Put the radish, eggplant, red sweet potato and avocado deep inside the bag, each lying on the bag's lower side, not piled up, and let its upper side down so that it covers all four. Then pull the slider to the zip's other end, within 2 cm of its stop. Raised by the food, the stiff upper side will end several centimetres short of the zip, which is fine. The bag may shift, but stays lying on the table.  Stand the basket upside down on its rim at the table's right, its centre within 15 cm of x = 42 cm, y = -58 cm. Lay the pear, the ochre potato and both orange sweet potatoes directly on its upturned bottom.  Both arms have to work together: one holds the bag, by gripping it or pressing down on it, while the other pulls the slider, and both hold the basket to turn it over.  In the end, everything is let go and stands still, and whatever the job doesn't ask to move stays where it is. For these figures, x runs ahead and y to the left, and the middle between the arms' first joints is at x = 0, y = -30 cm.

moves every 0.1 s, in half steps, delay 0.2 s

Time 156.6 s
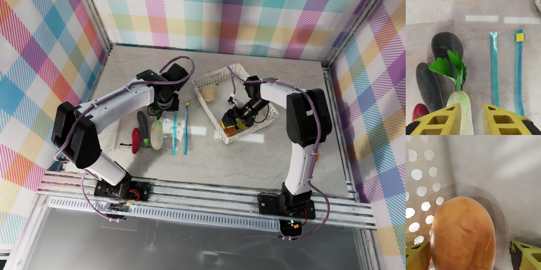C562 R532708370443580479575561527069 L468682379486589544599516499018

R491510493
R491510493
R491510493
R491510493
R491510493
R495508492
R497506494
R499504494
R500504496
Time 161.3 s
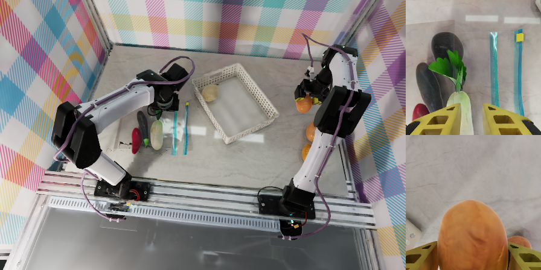C562 R615698394491600497598509481053 L468682379486589544599516499018

R541540506503508486490
R528532501503506490490
R524522502503504492490
R522510504503504492490
R522504502503504494490
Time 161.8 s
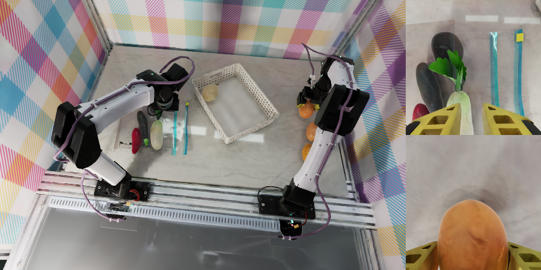C562 R620708395496600497597503477053 L468682379486589544599516499018

R522504500501504494490
R520502500501504494490
R520502500501504494490
R520502500501504494490
R520502498501504494490
R520502500501504494490
R520502500501504494490
R522502500501504494490
R520502500501504494520
R520502500501504494520
R520502500501504494518
R520498496501502494500
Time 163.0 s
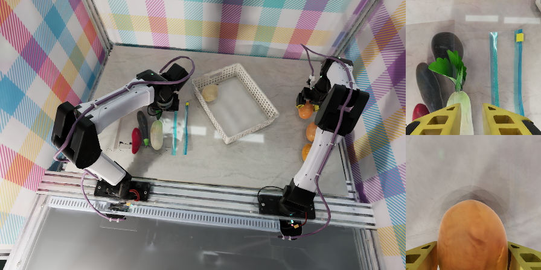C562 R620709396497600499597503477071 L468682379486589544599516499018

R520494494499502494500
R516492494
R516476496
R514464499504502496500
R514438501506502495500
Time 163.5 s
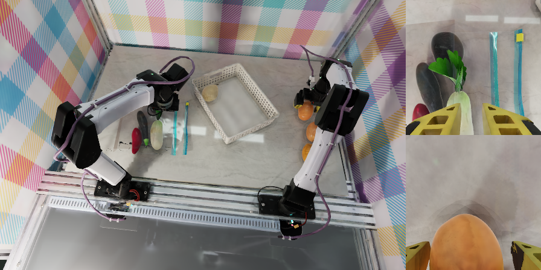C562 R621710396498600498597502477072 L468682379486589544599516499018

R514414501508502495500
R504382502510504495500
R490360497512504495500
R444360499514506503500
R400362504517508508500
